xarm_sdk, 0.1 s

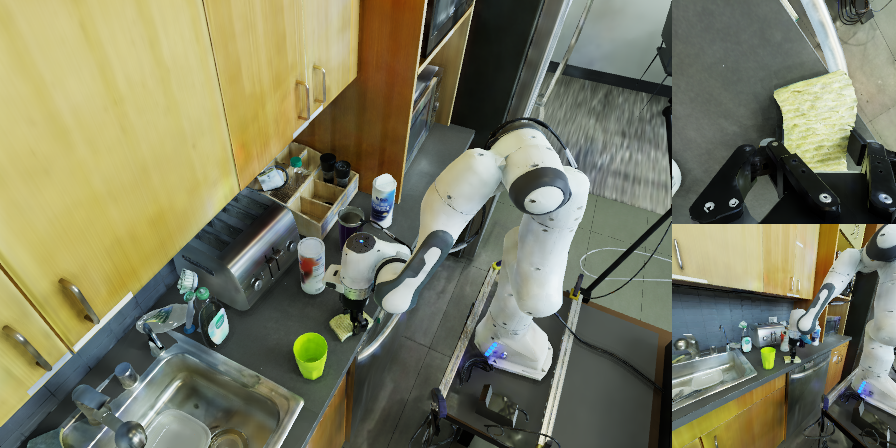R 389 204 135, 4 6 -100, -78 62 0, 60. Camera 80 853 1282, 34 -61 -72, -88 -48 0
arm.set_servo_cartesian([388.7, 204.4, 134.7, 179.7, 4.0, -128.5])
arm.set_gripper_position(594)

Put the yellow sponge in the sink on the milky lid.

arm.set_servo_cartesian([386.6, 203.4, 148.7, 179.7, 4.0, -128.9])
arm.set_gripper_position(195)
